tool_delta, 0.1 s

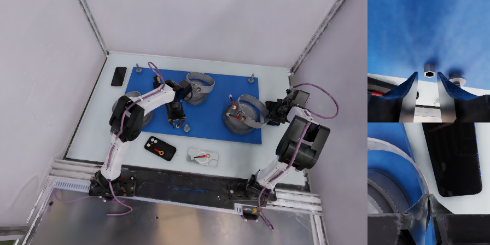R 418 880 498, -2 81 59, 88 30 -38, 5. L -45 903 467, 0 100 0, 99 0 16, 28. Camera 937, -1 88 47, 100 1 0

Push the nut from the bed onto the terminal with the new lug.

R500500500500500500495 L499502504500499501501
